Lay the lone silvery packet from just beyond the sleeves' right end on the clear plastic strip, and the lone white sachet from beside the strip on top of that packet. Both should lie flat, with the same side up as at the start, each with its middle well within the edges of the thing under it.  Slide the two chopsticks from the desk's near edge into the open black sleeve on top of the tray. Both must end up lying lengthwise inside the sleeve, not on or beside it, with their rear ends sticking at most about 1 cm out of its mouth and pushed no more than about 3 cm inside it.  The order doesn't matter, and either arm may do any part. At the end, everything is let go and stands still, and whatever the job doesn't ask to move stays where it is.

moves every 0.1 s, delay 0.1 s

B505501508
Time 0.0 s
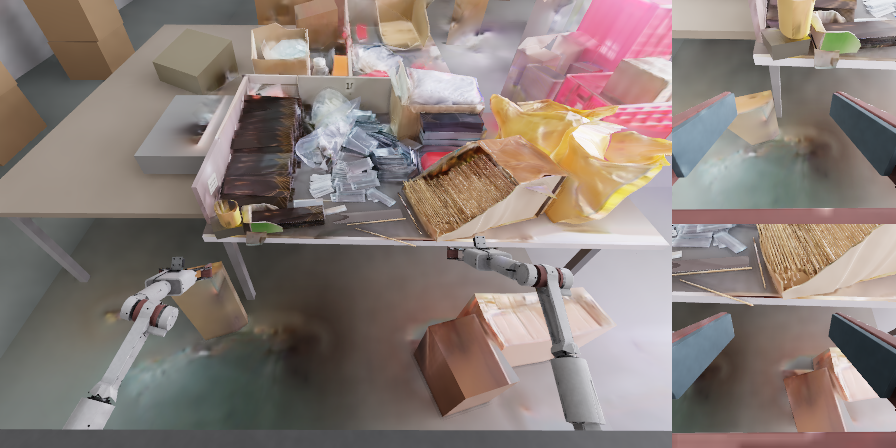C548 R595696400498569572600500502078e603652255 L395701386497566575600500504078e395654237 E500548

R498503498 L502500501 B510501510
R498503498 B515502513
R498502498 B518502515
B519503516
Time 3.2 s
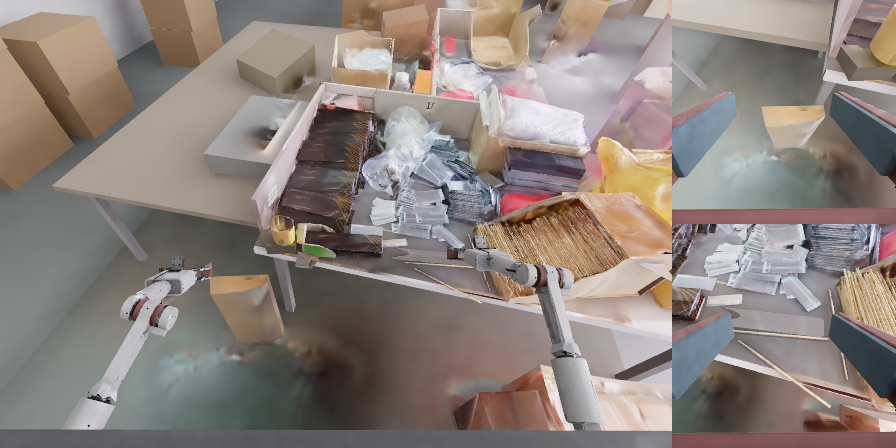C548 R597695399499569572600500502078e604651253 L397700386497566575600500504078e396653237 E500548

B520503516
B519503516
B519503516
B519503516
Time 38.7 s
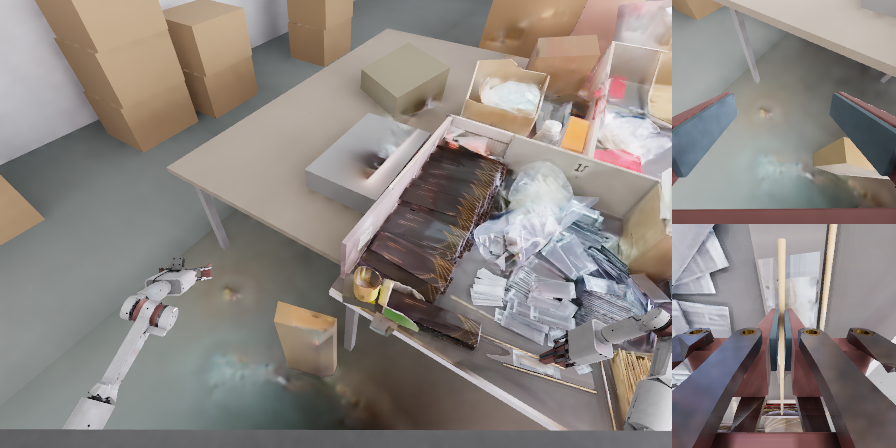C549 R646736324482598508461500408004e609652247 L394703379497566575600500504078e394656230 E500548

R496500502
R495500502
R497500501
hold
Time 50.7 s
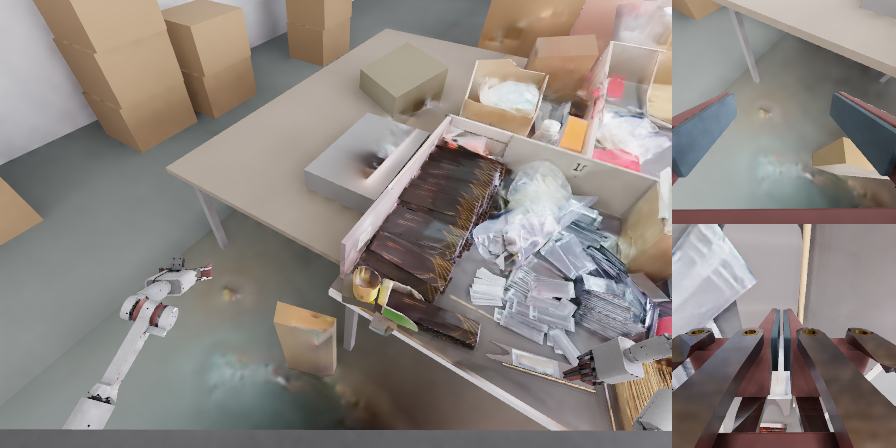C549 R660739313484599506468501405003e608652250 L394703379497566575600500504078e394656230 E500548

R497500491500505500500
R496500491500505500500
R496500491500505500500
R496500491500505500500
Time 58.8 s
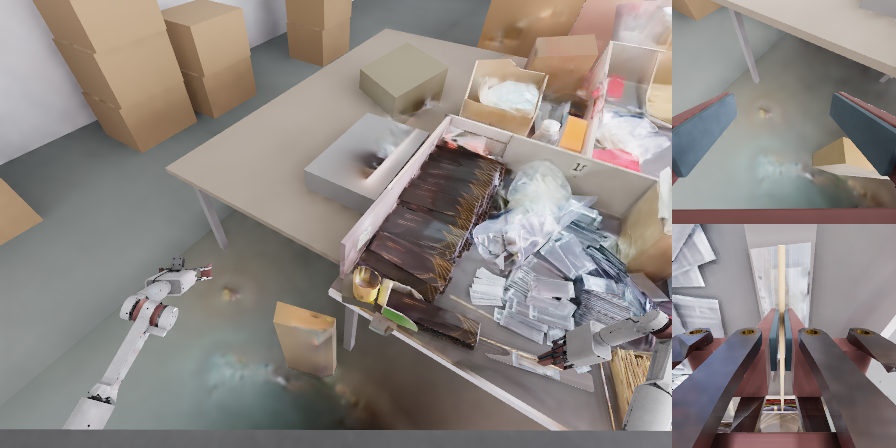C549 R644734322483598508460500408004e607653245 L394703379497566575600500504078e394656230 E500548

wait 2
R494500503
R489500505
R488500506
R488499506
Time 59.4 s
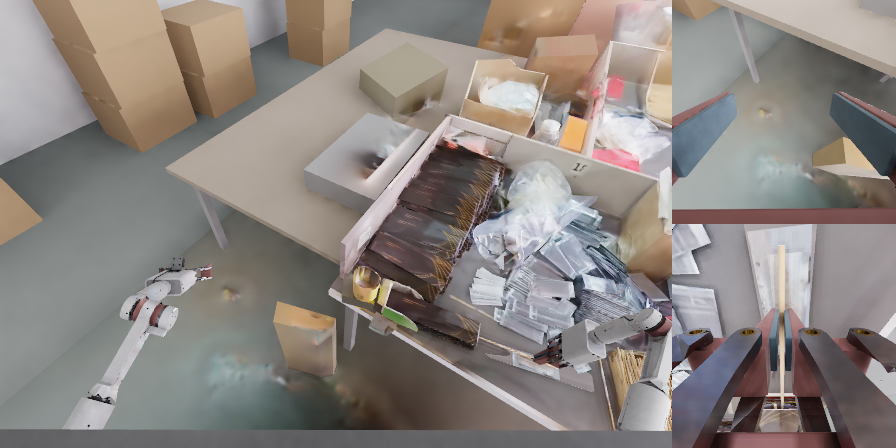C549 R641734323483598508460500408004e605653245 L394703379497566575600500504078e394656230 E500548

R487499505
R487500505
R490500504
R491500505
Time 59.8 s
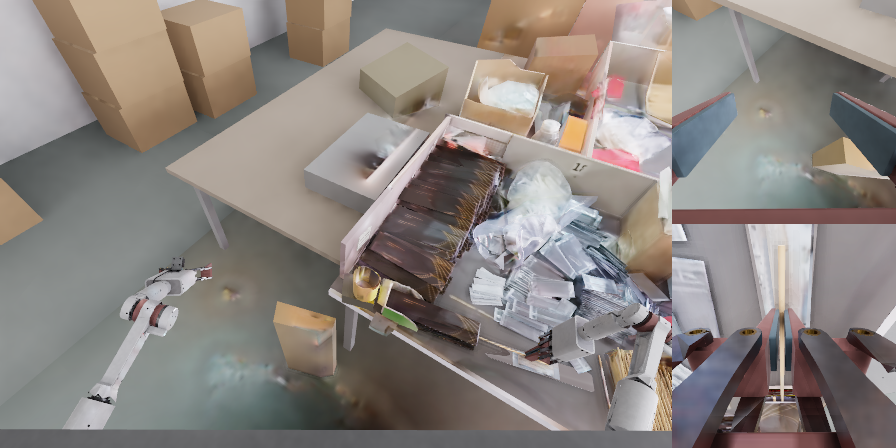C549 R635734325482598507460500408004e602654246 L394703379497566575600500504078e394656230 E500548

R488500505
R487499506
R487500506
R487500506
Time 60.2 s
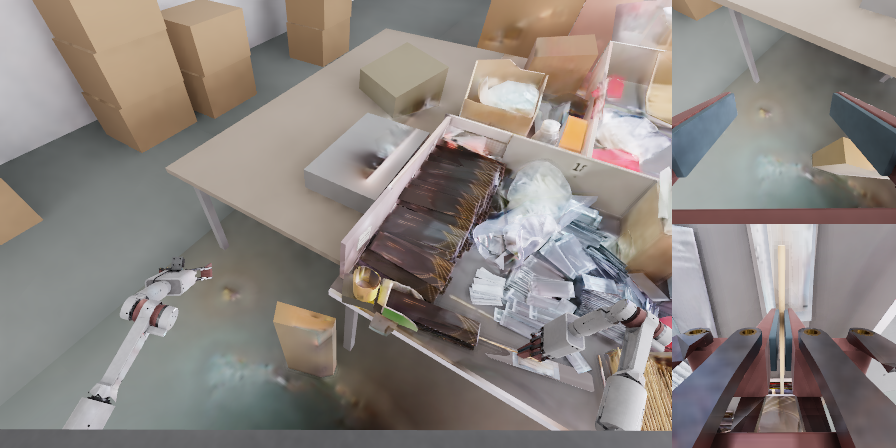C549 R630734327482598507460500408004e599654247 L394703379497566575600500504078e394656230 E500548

R491500503
R491500504
R488500505
R487499506
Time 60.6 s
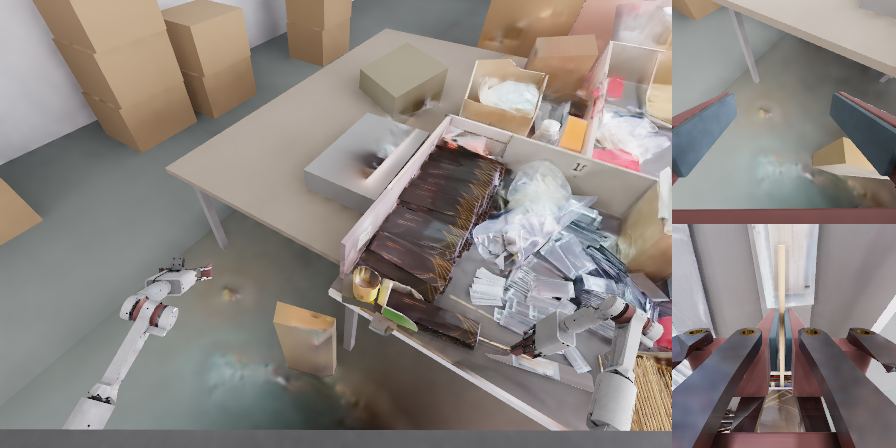C549 R626734329482598507460500408004e597654248 L394703379497566575600500504078e394656230 E500548

R487499506
R487500506
R491500504
R491499504
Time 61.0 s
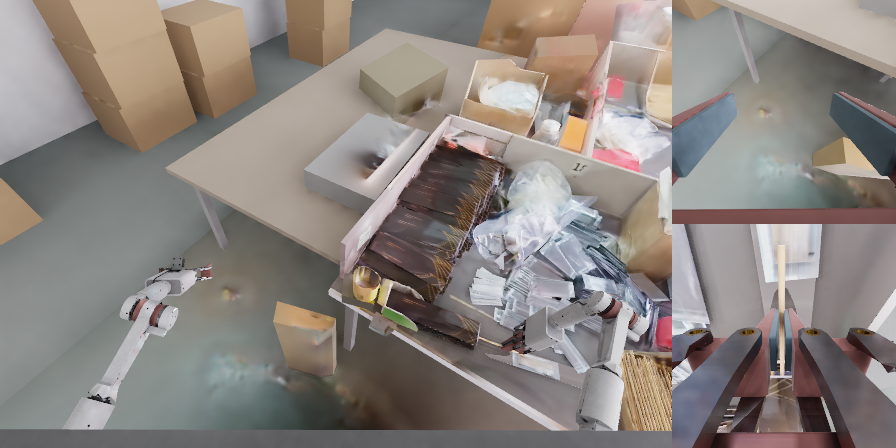C549 R621734332482598507460500408004e593654249 L394703379497566575600500504078e394656230 E500548

R488500505
R486500506
R487500506
R487499506
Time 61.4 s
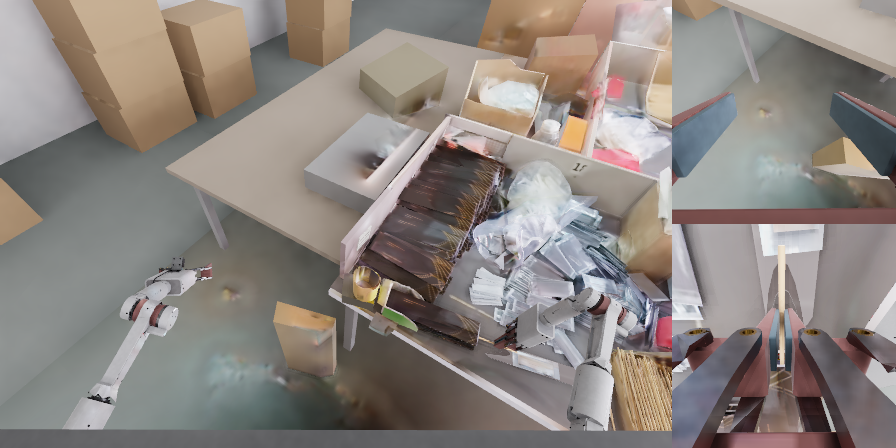C549 R616734334482598507460500408004e591654250 L394703379497566575600500504078e394656230 E500548

R491499504
R491500504
R489500505
R487499506
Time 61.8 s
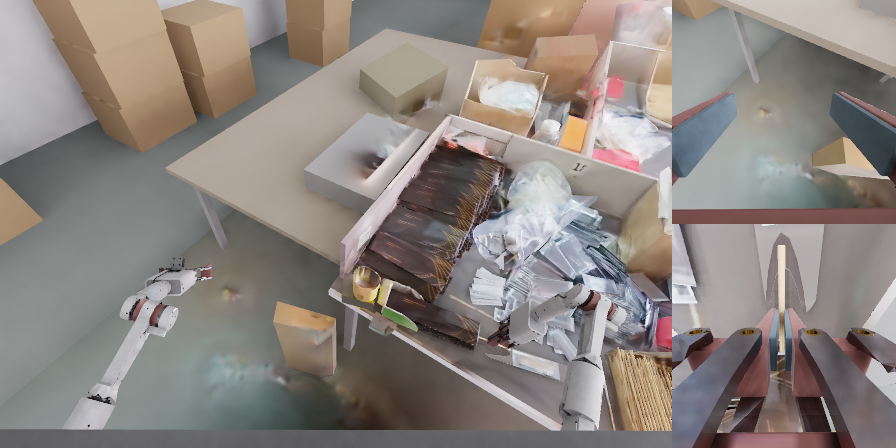C549 R612734336483598507460500408004e588653251 L394703379497566575600500504078e394656230 E500548

R491500503
R496500501500500500514
R500500500500500500513
R500500500500500500509
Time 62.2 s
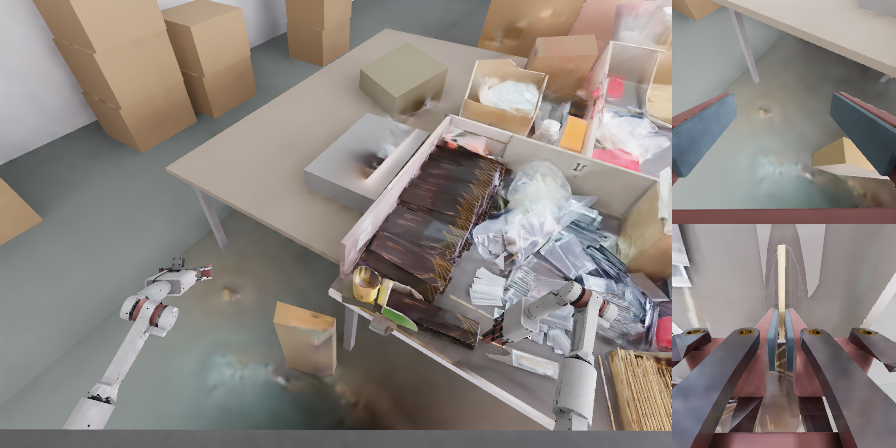C549 R609733337482598507460500408010e587653251 L394703379497566575600500504078e394656230 E500548

hold
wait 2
R506501498
R511501495
R511500495
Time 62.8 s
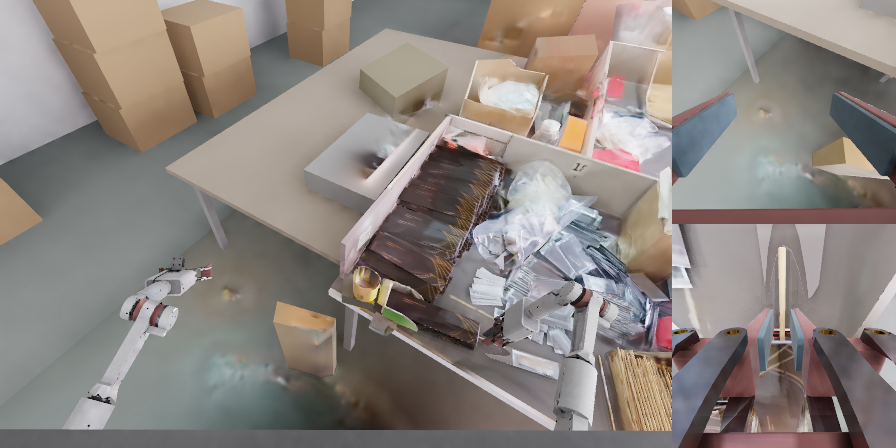C549 R610734337483598507460500408015e587653251 L394703379497566575600500504078e394656230 E500548

R511501495
R513501495
R513501495
R513501495
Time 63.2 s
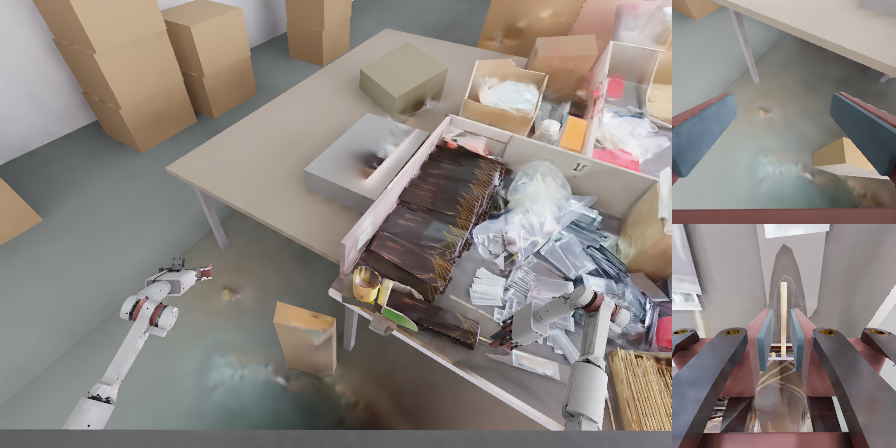C549 R615734335483598508460500408015e590654250 L394703379497566575600500504078e394656230 E500548

R513501494
R514501494
R509501496
R509501496
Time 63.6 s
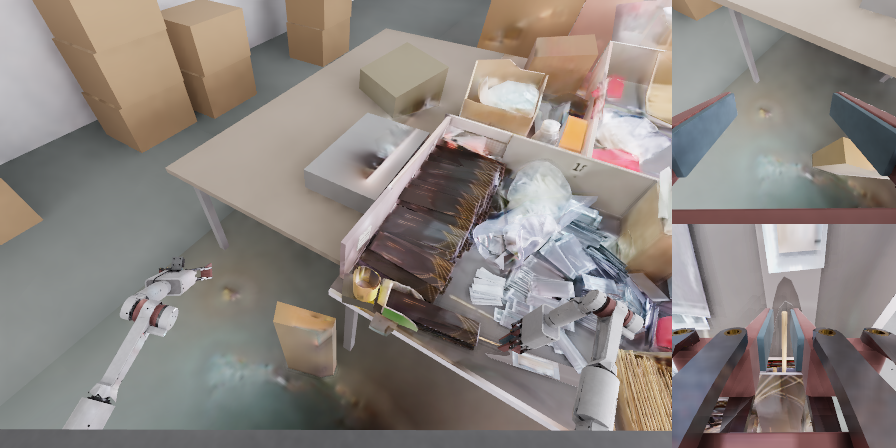C549 R620734333483598508460500408015e593654249 L394703379497566575600500504078e394656230 E500548

R512501495
R513501494
R513501494
R512501495
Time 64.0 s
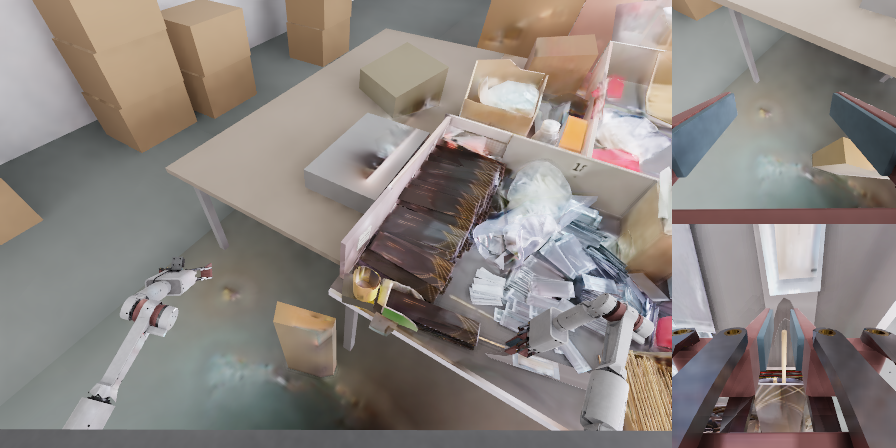C549 R625735331483598508460500408015e595654248 L394703379497566575600500504078e394656230 E500548

R510501496
R508501496
R503500499500500500485
R498500501500500500485
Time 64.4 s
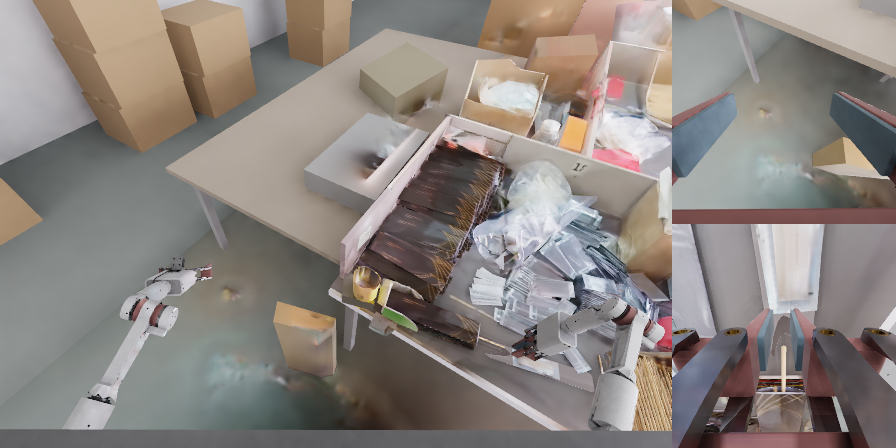C549 R628735329483598508460500408010e597654247 L394703379497566575600500504078e394656230 E500548

R493500503500500500495
R489499505
R490499504
R490500504
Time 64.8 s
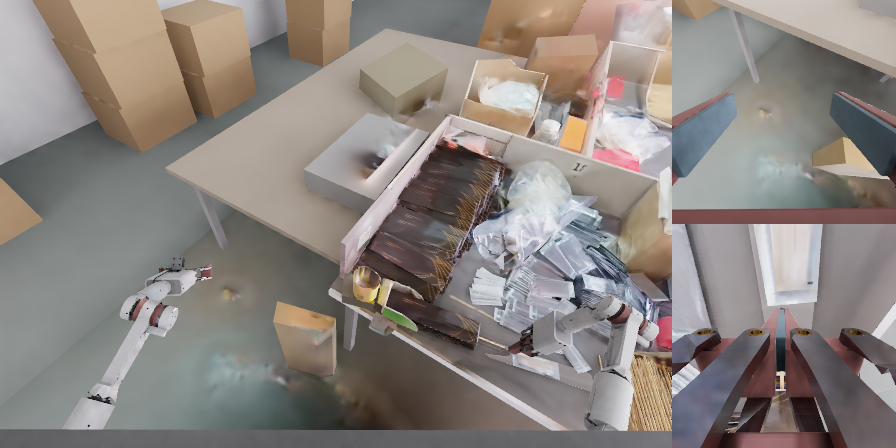C549 R625735330483598507460500408000e596654248 L394703379497566575600500504078e394656230 E500548

R488500506
R487500506
R493500503
R492499504
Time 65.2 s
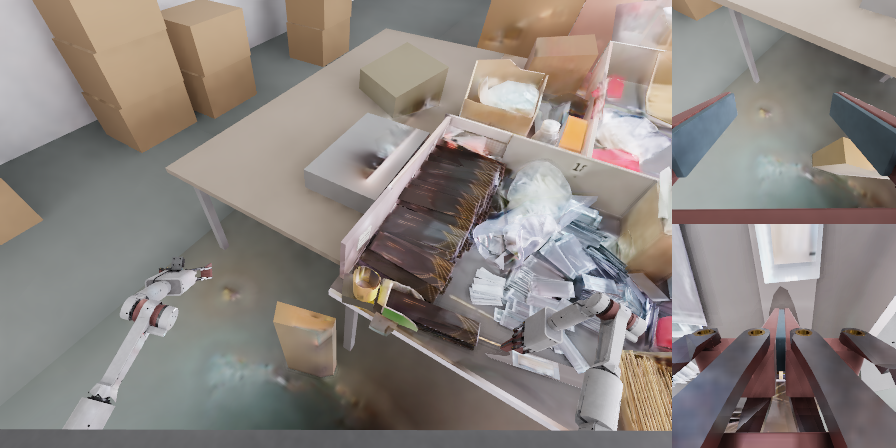C549 R621735331482598507460500408000e593654249 L394703379497566575600500504078e394656230 E500548

R489499505
R487500506
R488500505
R488499505
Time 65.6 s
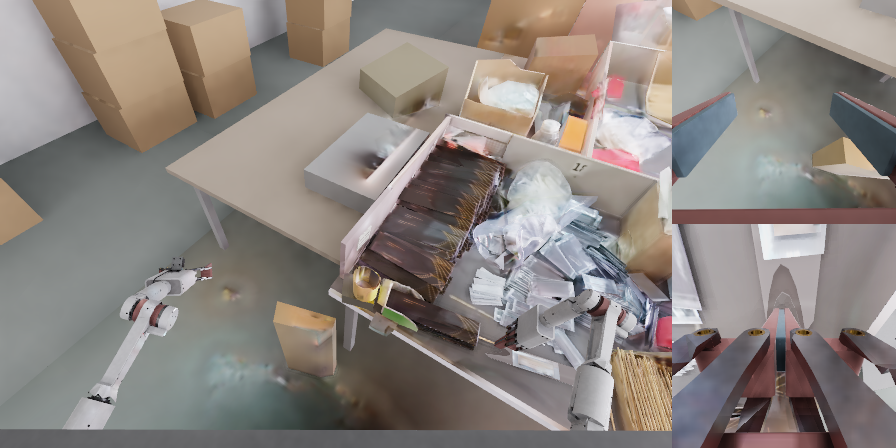C549 R616735333482598507460500408000e591654250 L394703379497566575600500504078e394656230 E500548

R488500506
R487500506
R489499505
R489499505
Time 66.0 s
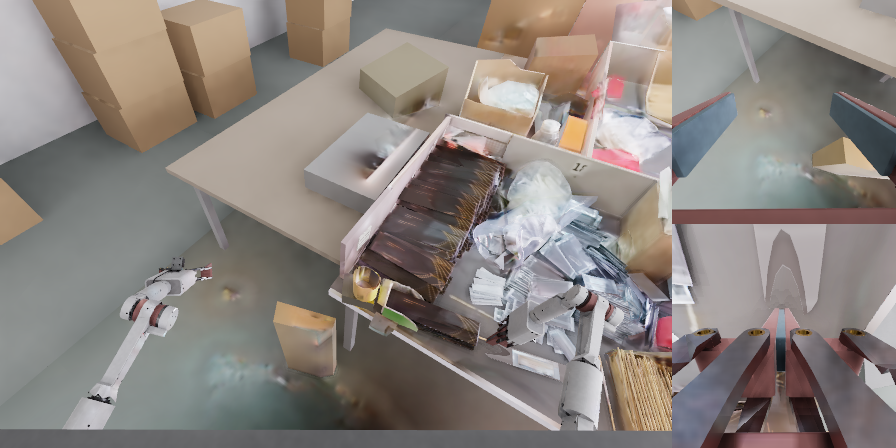C549 R611735336483598507460500408000e588653251 L394703379497566575600500504078e394656230 E500548

R487500506
R489500505
R493500503
R496500502
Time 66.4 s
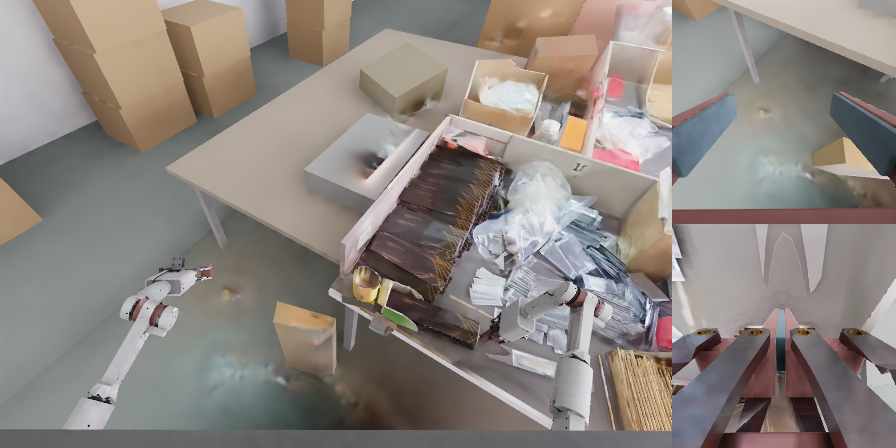C549 R607735338483598507460500408000e586653252 L394703379497566575600500504078e394656230 E500548

R502495499500500500540
R507490497500500500540
R505493498500500500533
R505494498501500500514
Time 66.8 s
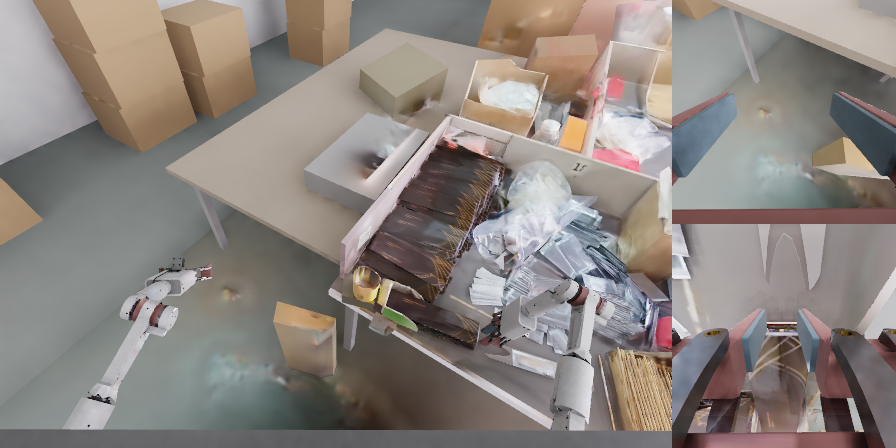C549 R607732338483598508460500408039e586653252 L394703379497566575600500504078e394656230 E500548

R508491497
R510490496
R508492497
R508492497
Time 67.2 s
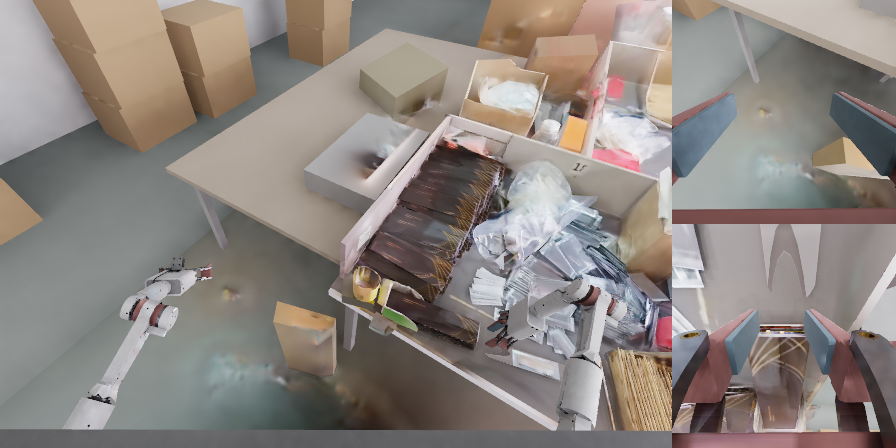C549 R610729337483598508460501408041e587653251 L394703379497566575600500504078e394656230 E500548

R509490497
R507493498
R504497499
hold
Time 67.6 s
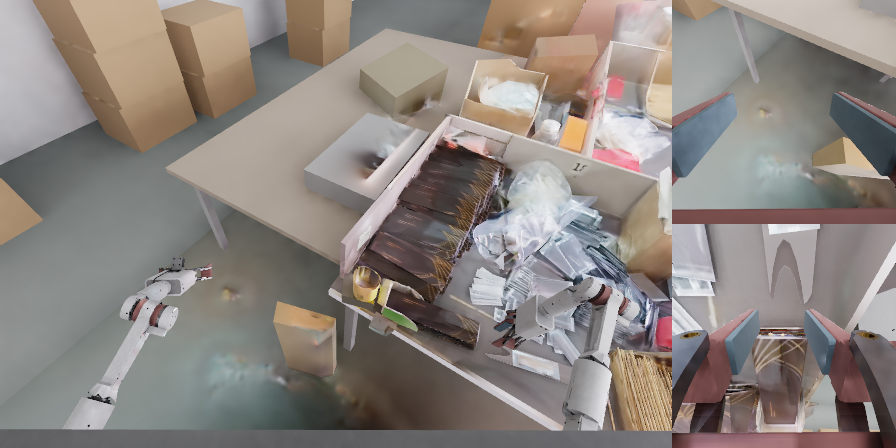C549 R613726336483598508460501408041e589653251 L394703379497566575600500504078e394656230 E500548

hold
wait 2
R529506490498499497500e513500498
R593515466496496489500e541500491
R638514447494495484500e560498485
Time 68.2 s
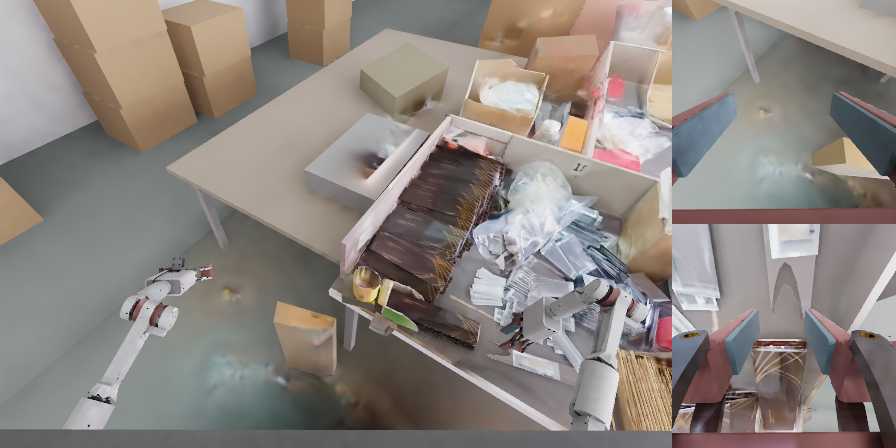C549 R624727332486599506463501407041e593653250 L394703379497566575600500504078e394656231 E500548

R613505453494497488500e551496488
R549500479497499495500e523497495
R508500496
hold
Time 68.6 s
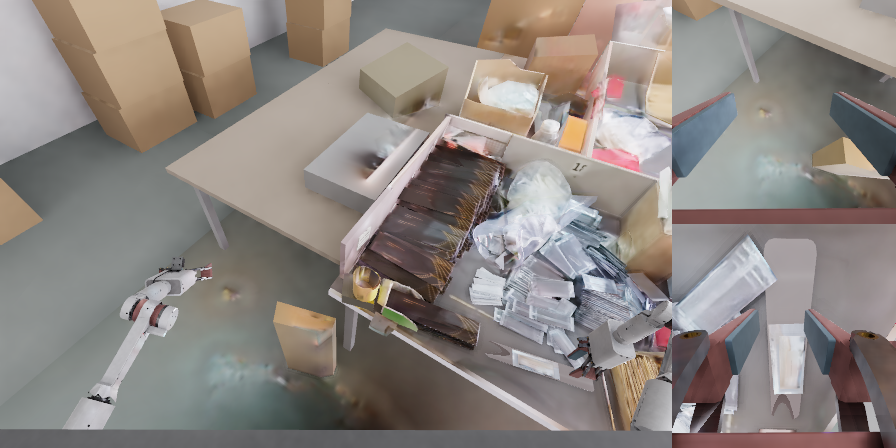C549 R661730317501600500466500406041e610652246 L394703379497566575600500504078e394656230 E500548

hold
hold
R500502506500500500465
R500505511500501500465
R500506513500501500477
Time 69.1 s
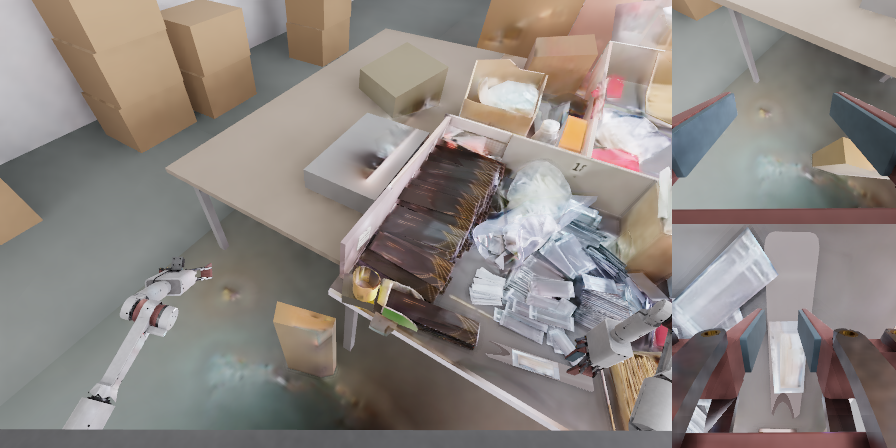C549 R660731319500600500467500406020e610652247 L394703379497566575600500504078e394656230 E500548

R499503508
R500503508501500500505
R500506510500500500505
R499506512500500500505
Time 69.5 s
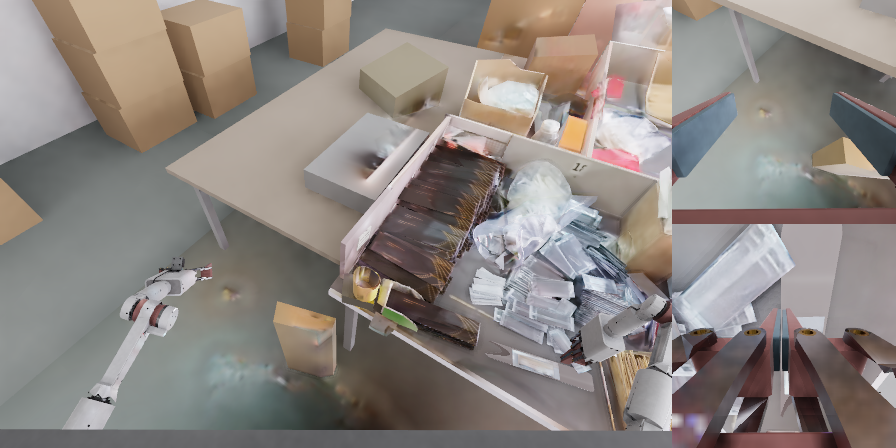C549 R659733323500600500466500406001e610652250 L394703379497566575600500504078e394656230 E500548

R500504509500500500505
R500507504500500500505
R501512503500500500505
R500511501
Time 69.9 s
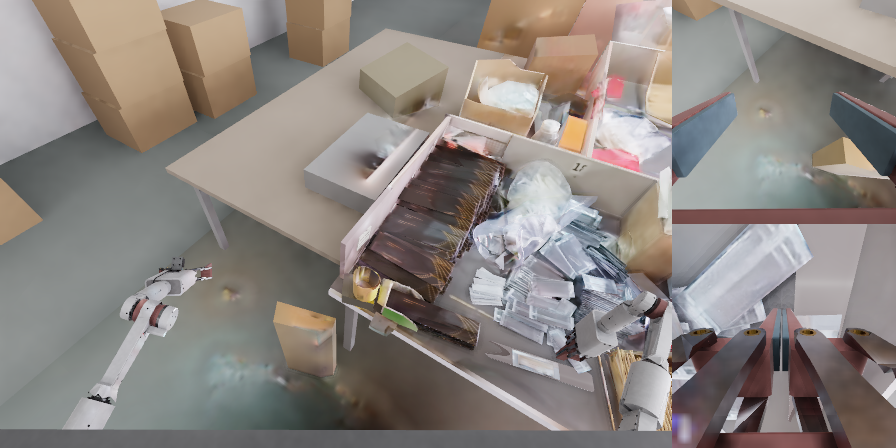C549 R659736326500600500466500406001e610651253 L394703379497566575600500504078e394656230 E500548

R500507500
R500506500
R499503497500502500500
R498500493500504500500
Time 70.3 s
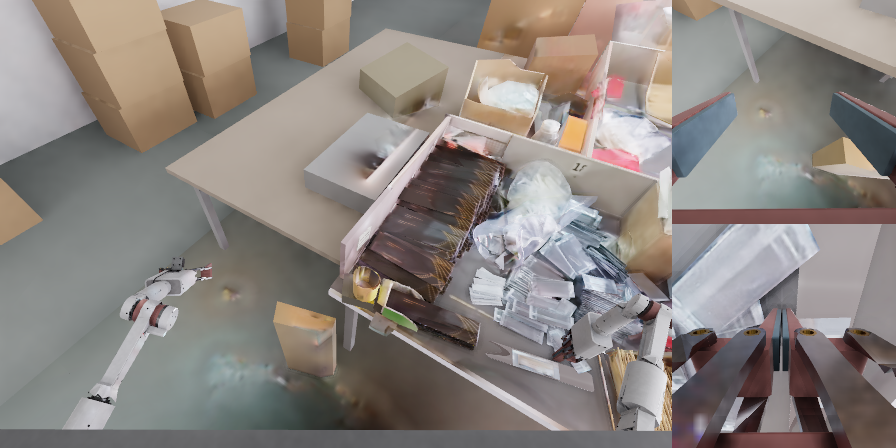C549 R659740326500600500466500406001e610651254 L394703379497566575600500504078e394656230 E500548

R498500492500504500500
R497501492500503500500
R497501492500503500500
R497501492500504500500
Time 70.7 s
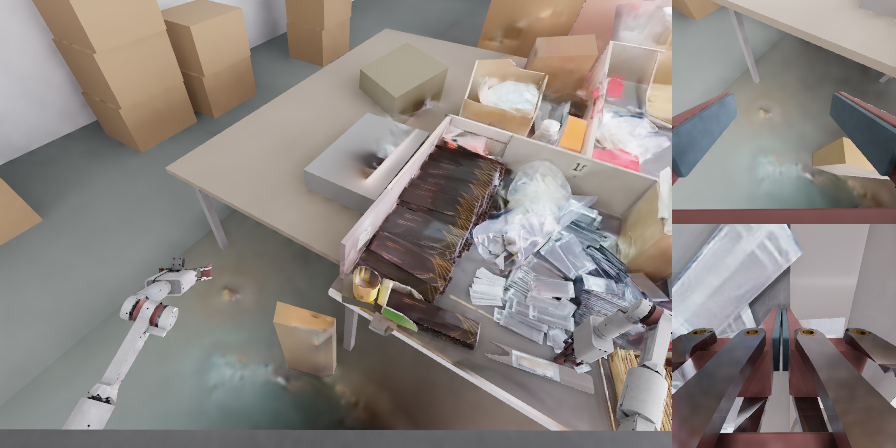C549 R659739323501600500461501408001e609652251 L394703379497566575600500504078e394656230 E500548

R497501492500504500500
R497500492500504500500
R499497496
R501495501
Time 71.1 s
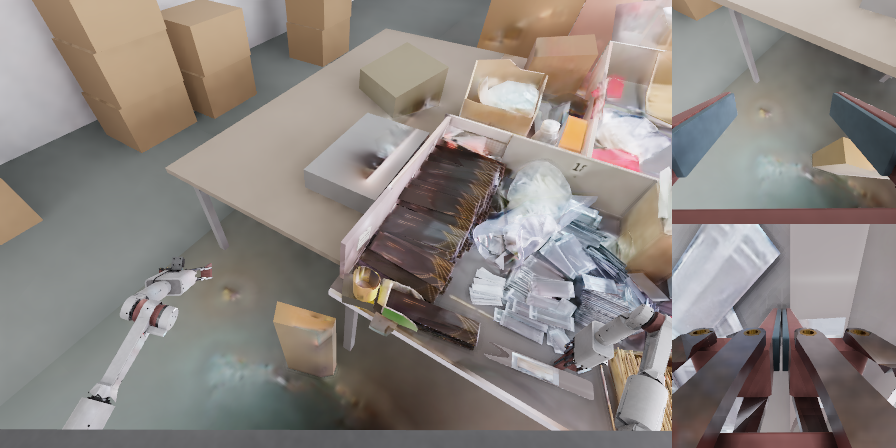C549 R658739320500600500456501410001e607652249 L394703379497566575600500504078e394656230 E500548

R501491501500500500540
R500487500500500500540
R500486500500500500540
R500490499500500500540
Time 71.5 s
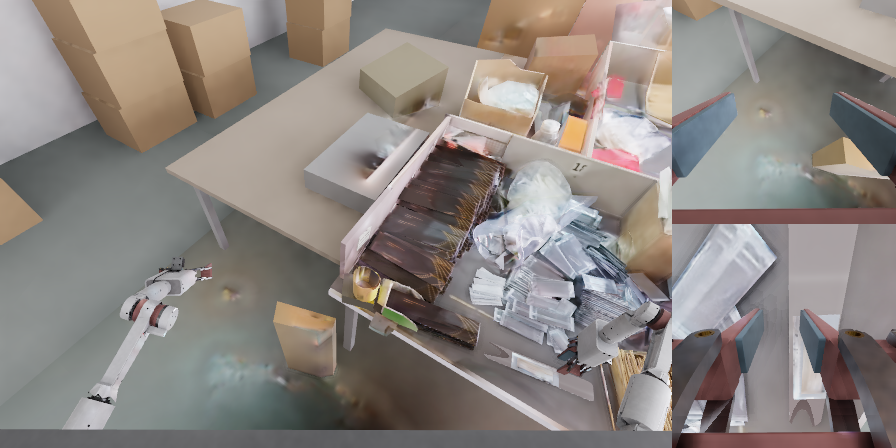C549 R658735320500600500455500411039e607652249 L394703379497566575600500504078e394656230 E500548

R500491497500500500533
R500488496500500500518
R500487495500500500505
R499488495
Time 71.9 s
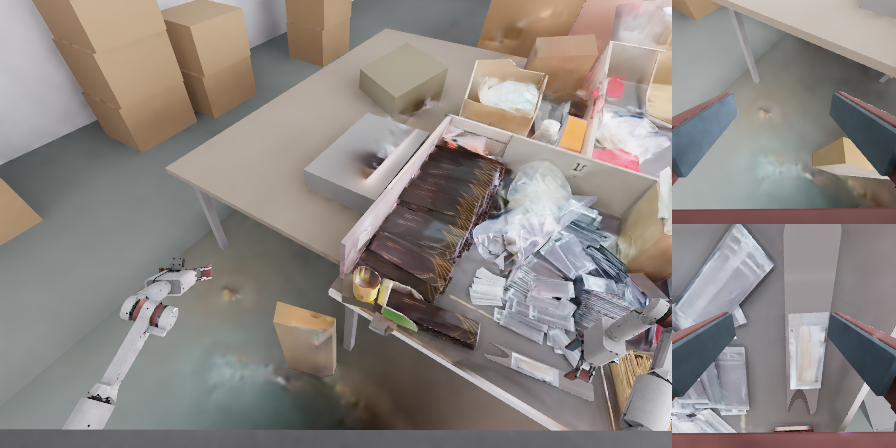C549 R658730319500600500455500411077e607653248 L394703379497566575600500504078e394656230 E500548

R499488495
R499491495
R499491495
R499488495
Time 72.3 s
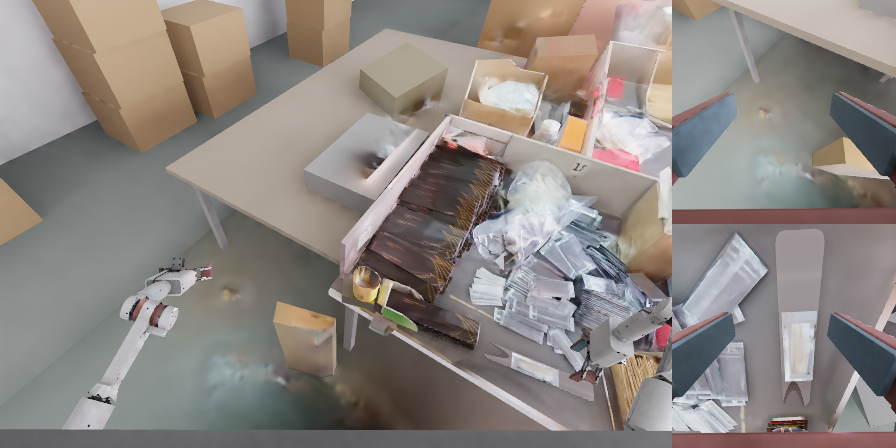C549 R657725316500600500455500411077e606653246 L394703379497566575600500504078e394656230 E500548

R499488495
R500494497
hold
hold
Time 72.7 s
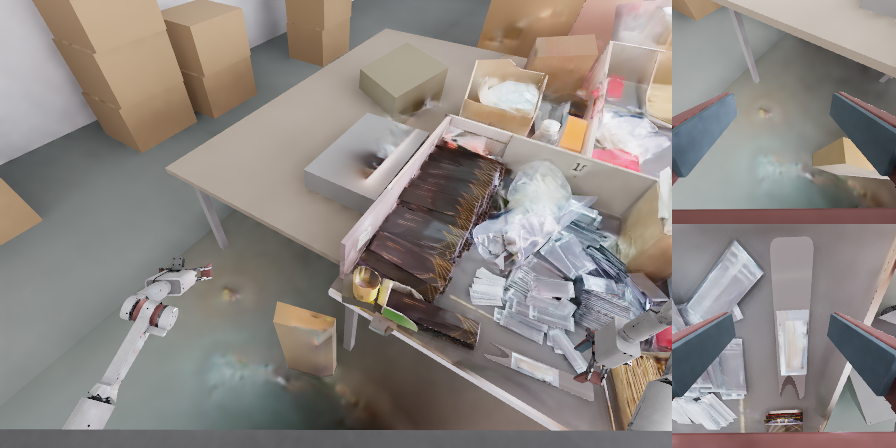C549 R657722315500600500455500411077e606653245 L394703379497566575600500504078e394656230 E500548

hold
hold
hold
hold
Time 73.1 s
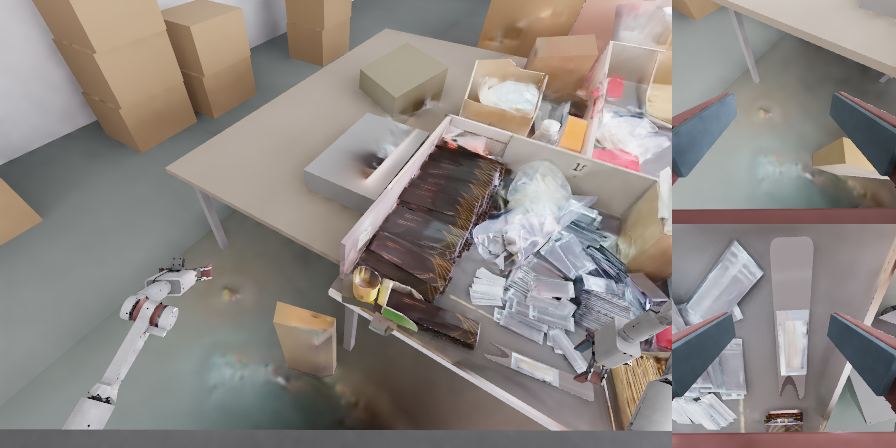C549 R657722315500600500455500411077e606653245 L394703379497566575600500504078e394656230 E500548

hold
hold
hold
hold
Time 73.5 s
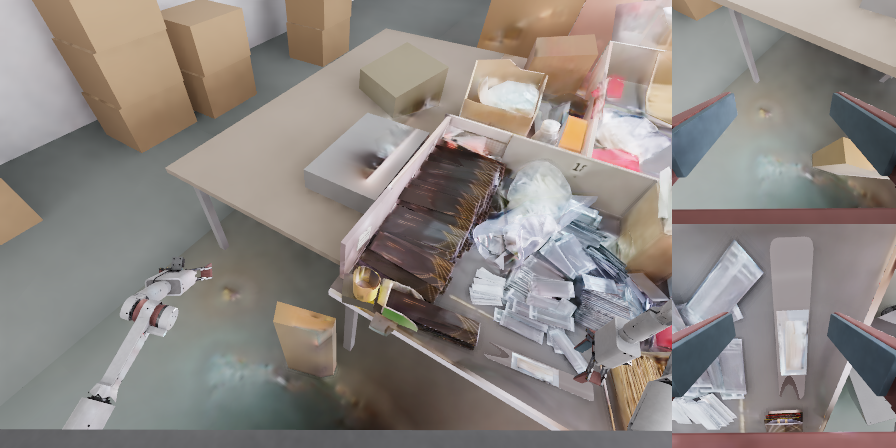C549 R657722315500600500455500411077e606653245 L394703379497566575600500504078e394656230 E500548

hold
hold
hold
hold
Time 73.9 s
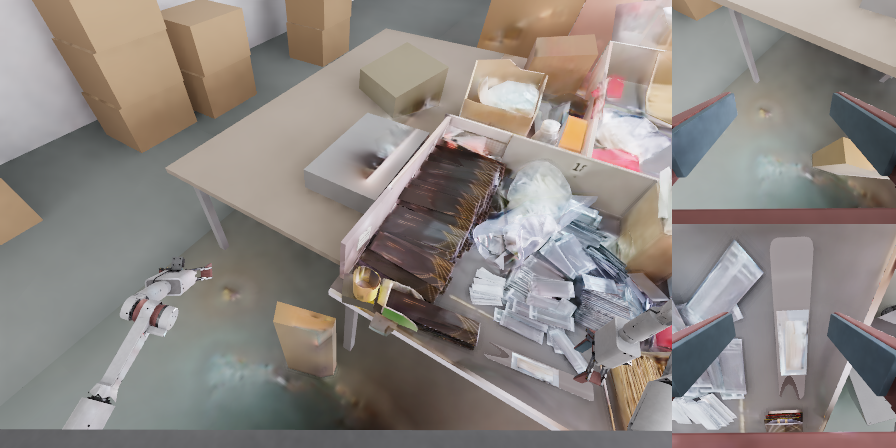C549 R657722315500600500455500411077e606653245 L394703379497566575600500504078e394656230 E500548

done
